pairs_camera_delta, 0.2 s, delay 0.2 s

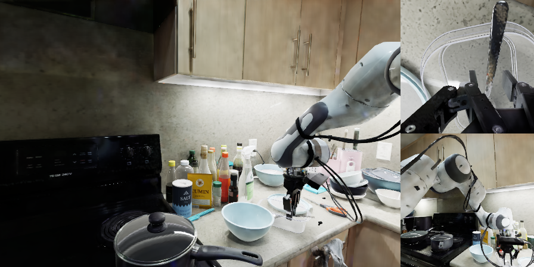R 359 322 782, -2 99 11, -68 7 -73, 36. Camera 451, 2 -99 -12

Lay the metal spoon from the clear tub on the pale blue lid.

position x=+0 y=+0 z=+1 rotation rx=+0.3 ry=-0.3 rz=+0.4 grip=-36
